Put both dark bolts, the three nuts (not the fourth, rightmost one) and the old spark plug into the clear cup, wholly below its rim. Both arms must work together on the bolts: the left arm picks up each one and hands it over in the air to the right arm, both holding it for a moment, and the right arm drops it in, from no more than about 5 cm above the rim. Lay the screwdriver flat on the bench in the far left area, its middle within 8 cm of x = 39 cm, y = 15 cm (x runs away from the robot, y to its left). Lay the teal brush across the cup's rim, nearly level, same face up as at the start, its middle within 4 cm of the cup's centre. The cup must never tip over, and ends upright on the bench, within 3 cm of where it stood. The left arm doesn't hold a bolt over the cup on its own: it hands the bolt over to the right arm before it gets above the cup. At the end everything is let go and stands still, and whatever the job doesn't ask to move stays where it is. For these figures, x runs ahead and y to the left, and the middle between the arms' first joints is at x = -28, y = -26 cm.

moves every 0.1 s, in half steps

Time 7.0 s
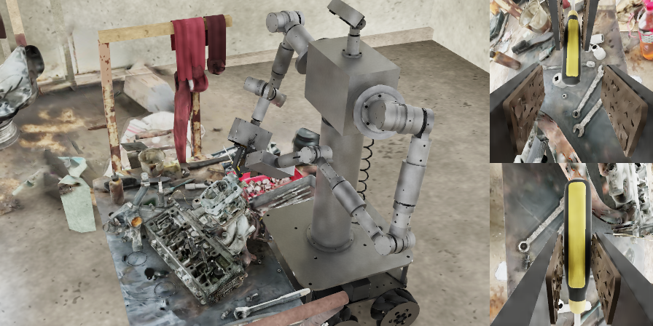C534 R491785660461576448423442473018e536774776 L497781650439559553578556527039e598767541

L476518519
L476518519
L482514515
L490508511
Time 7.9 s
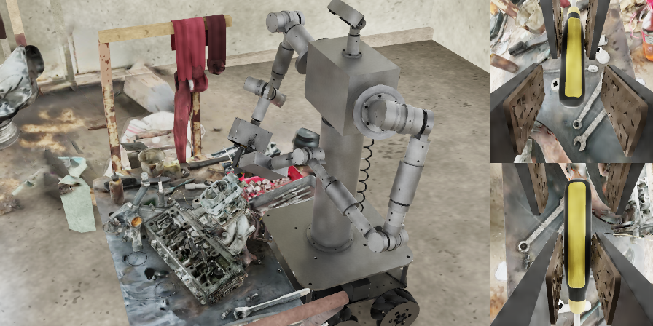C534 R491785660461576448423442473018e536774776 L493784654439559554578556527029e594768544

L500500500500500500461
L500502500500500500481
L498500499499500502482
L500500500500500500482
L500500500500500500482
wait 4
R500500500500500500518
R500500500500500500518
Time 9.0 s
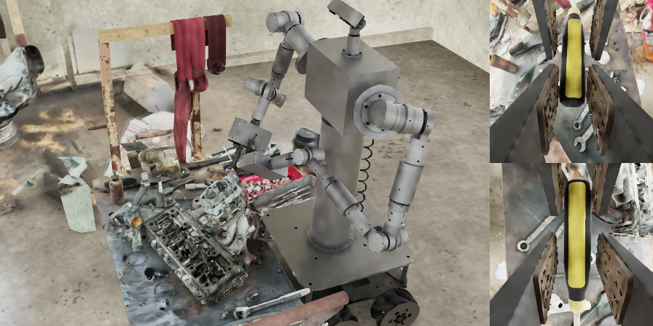C534 R491785660461576449423442473031e536774776 L493785654439559554578556527018e594768544

R507486509500500500509
R512472519 L501500498
R497480539495510490500 L501500498
R481490555492520480500 L501498496
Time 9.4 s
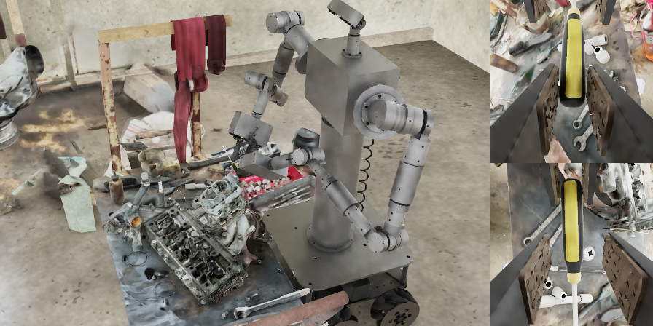C534 R492780666462577448419445478036e538774779 L493785654439559554578556527018e595767544

R463514557489528477500 L511496474
R451534550485532478500 L521494452
R447542549482534479500 L535462436502492494490
R447544549480536478500 L545428427505484491490
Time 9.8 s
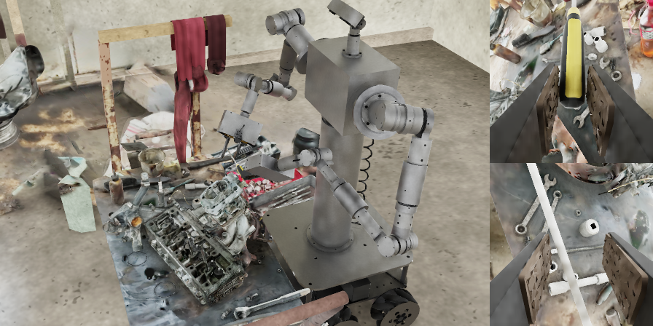C534 R481786676462576447409459505036e549771787 L499778643439560552578554530018e600765538

R447544549477536481500 L537410424508482488490
R447544547476536483500 L527408423511482487490
R449544548476536485500 L514410418513480488490
R447542547474538489500 L506416411514480486490
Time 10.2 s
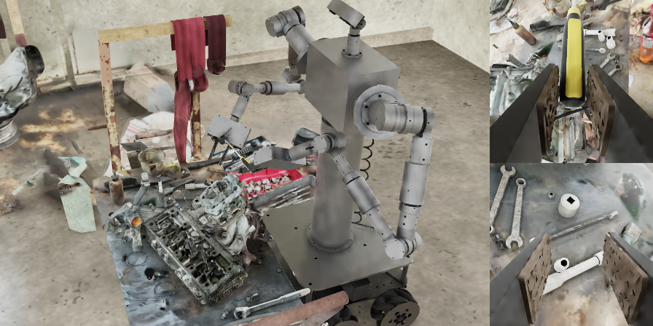C534 R468795686456570445411473537036e562766793 L504759625438562548578542547018e604764534

R450542546474538491500 L488438401513478488490
R450542546473538493500 L473458391512476489490
R450542546472538495500 L467480382512476489490
R451542542473536497500 L463490381512476489490
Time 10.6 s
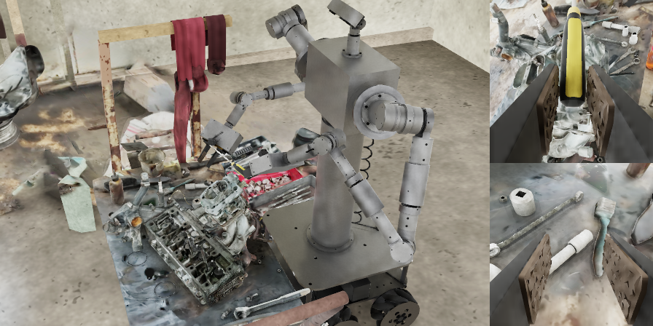C534 R457803696443561445425488565036e573762792 L498751601435563543571531563018e606762529

R456540533477532498500 L463502381510474489490
R462538525481528500500 L463508383510474491490
R468536514487520502500 L463518383512474491490
R475536506491512501500 L463526383512474491490
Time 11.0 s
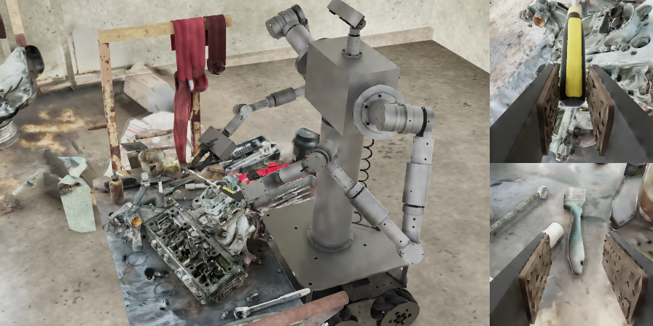C534 R449812701433554450439497579036e577762789 L489754576432565535559520578018e610760526

R482530502494506500500 L464540390512474491490
R488522498 L467550395512474491490
R494510498 L468560398512476489490
L469566400512476489490
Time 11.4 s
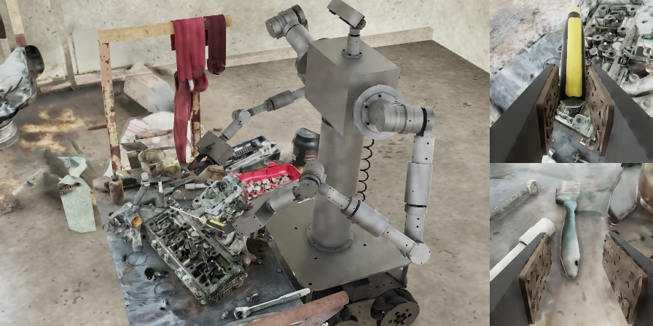C534 R447816702432553450440499580036e575763788 L482766553431567527544508590018e614760526

L469572407512476491490
L467580412512478491490
L467586419512480489490
L468590423513480492490
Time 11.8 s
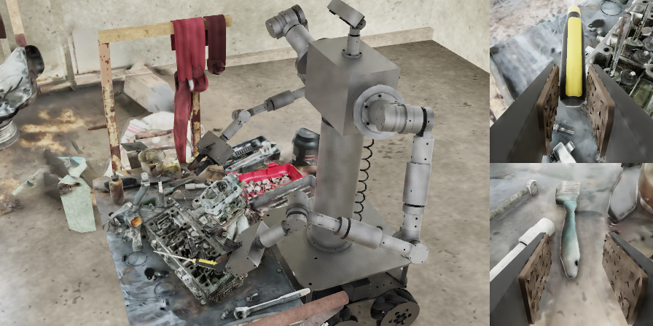C534 R447816702432553450440499580036e575763788 L475784533432570522528497596018e613762529

L467594431513480492490
L467598436513480492490
L472602460513482494490
L476606483513484494490
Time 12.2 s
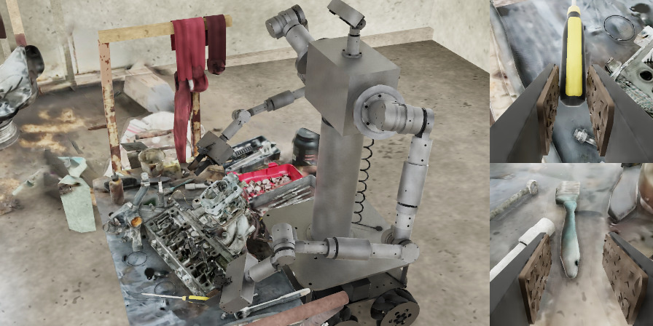C534 R447816702432553450440499580036e575763788 L469806522433571519513486598018e608764533

L484590503510490495490
L491576514508496496490
L494556511
L499540504
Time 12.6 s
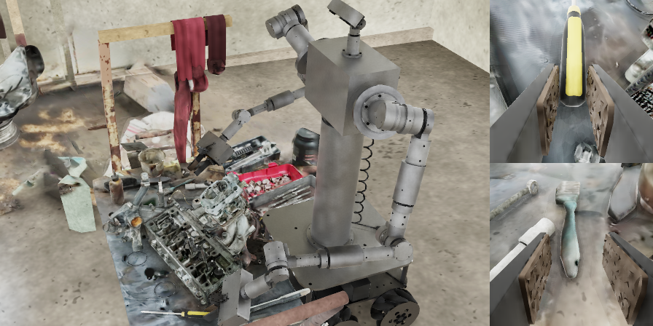C534 R447816702432553450440499580036e575763788 L467822524434572520510482598018e605767537

L500518500
hold
hold
hold
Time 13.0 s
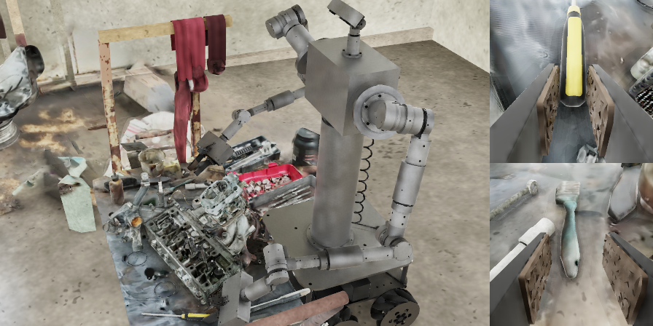C534 R447816702432553450440499580036e574763788 L468824524434572520510481598018e605767537

R488516485499500504492 L500496500500500500514
R475534470496500505492 L500496500500500500511
R479532476 L504476501
R486522486 L510452501
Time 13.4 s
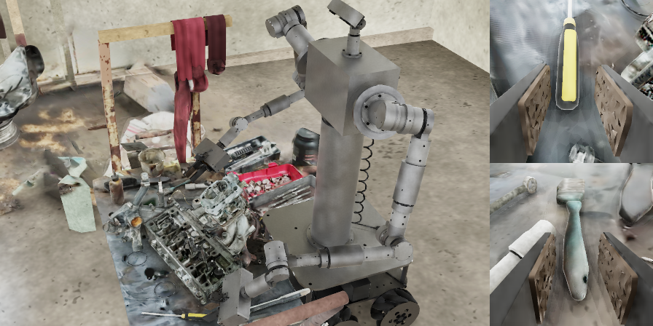C534 R443821697431551449440499580029e569766787 L467819525433572521510481598030e607767537

R490516492 L546444514496498494500
R493512495 L581444528494498487500
R495508496 L599458539492500487500
R497506497 L606472543491500484500
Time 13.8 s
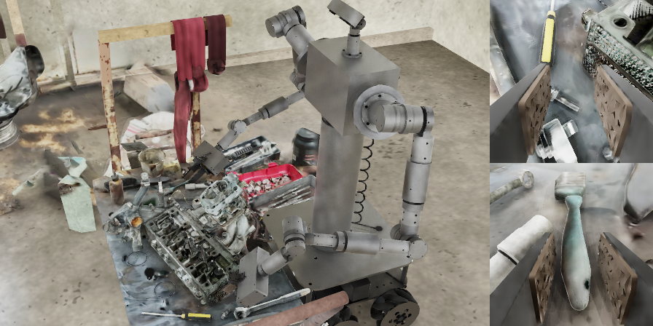C534 R441823696431551449440499580029e567767787 L484808531439578516508485599030e618766539

L607480552493500483500
L603482555493498485500
L597492568491498484500
L587500579491498482500
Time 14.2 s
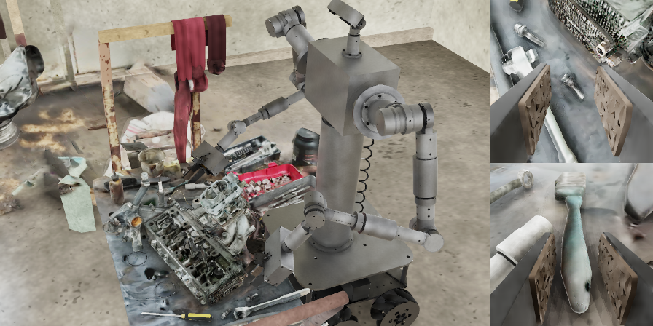C534 R441823696431551449440499580029e567767787 L505804544449586511505491599029e631766546

L576508592493498483500
L568518596493498483500
L559526591493498485500
L552530586493498485500
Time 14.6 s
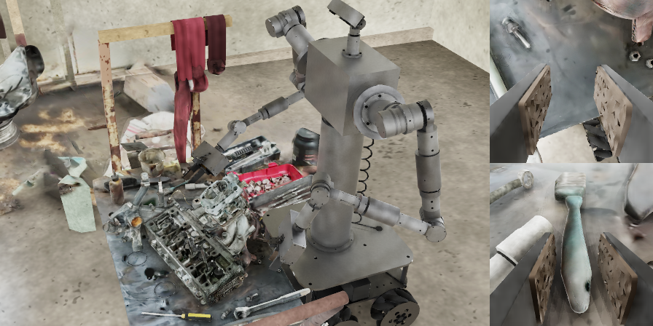C534 R441823696431551449440499580029e567767787 L519809564460592504502496600029e636767557

L540536567494498487500
L526540552497500490500
L513536530
L504532512
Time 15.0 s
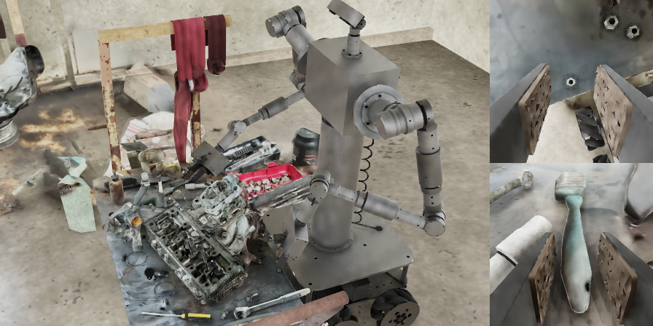C534 R441823696431551449440499580029e567767787 L524817573465594503502498600029e638767563

L501518503
hold
hold
hold
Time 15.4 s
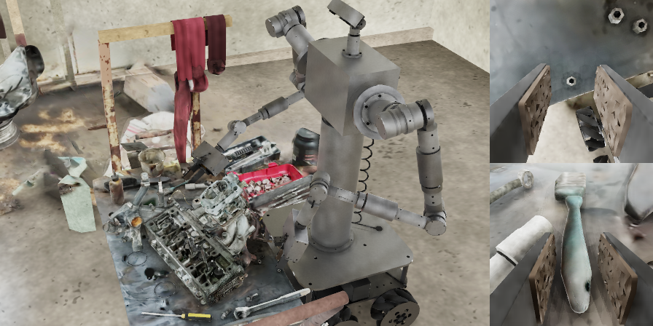C534 R441823696431551449440499580029e567767787 L524818573466594502502498600029e639767563

R500500500499500502471 L498516499
R500500500499500502471 L494532500
R500500500500500500481 L494532500
R500500500500500500481 L496528499
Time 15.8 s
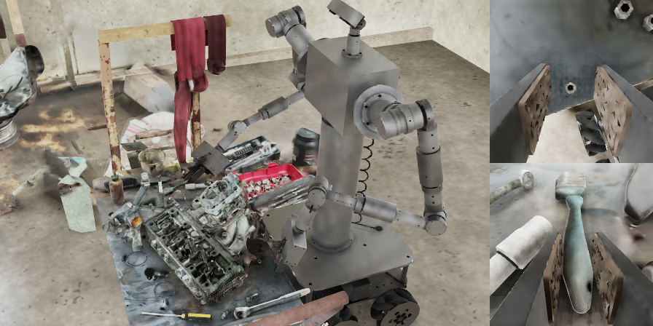C534 R441823696430550449440499580020e567767787 L523824573466594502502498600029e639767563

R500500500500500500481 L496522499
L498514499
L498508499
L498506499
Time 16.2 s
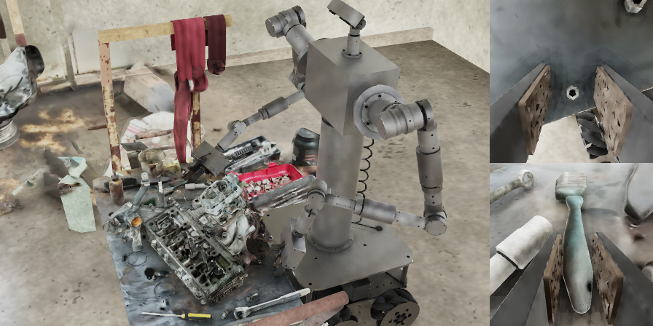C534 R441823696430550449440499580020e567767787 L523827573466594502502498600029e639767563

hold
hold
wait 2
L500502500498500499471
L500502500498500499471
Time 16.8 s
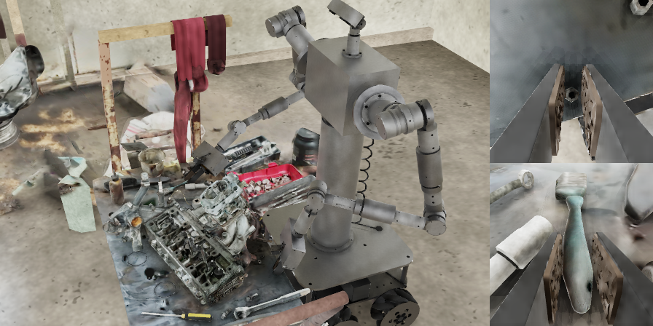C534 R441823696430550449440499580020e567767787 L522827572465594501501499600009e639767564

L501500503500500500489
L502500501500500500493
L500500500500500500493
L500500500500500500493
R500476500504502495490 L501472504
R501452498508502490490 L503444510
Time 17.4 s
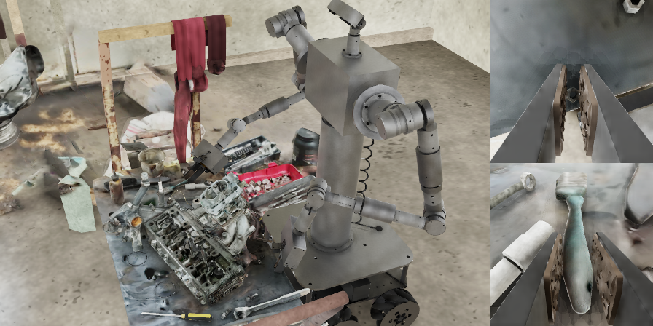C534 R441820695432553450440499580020e568767781 L523823573466594502502499600008e638767565

R501436492517506476490 L492422540498496506493
R500428489525508464490 L480408569499494510493
R495420483526514462490 L472410586499494510493
R500426475527516459490e388526395 L467418594499492510493
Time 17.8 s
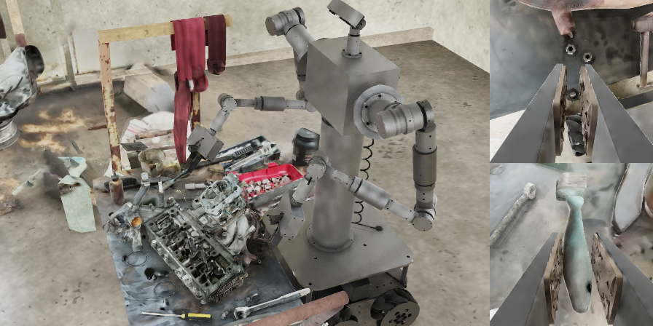C534 R442807694447579468446499584020e564769753 L519805588461592498496501600008e631770573

R497428473528524461490e355520411 L462426603499492510493
R498436476530532462490 L460434607497494509493e422516541
R496448475514552471490 L460454613497494509493e417512532
R496460475502568482490e420480432 L458472619497494508493
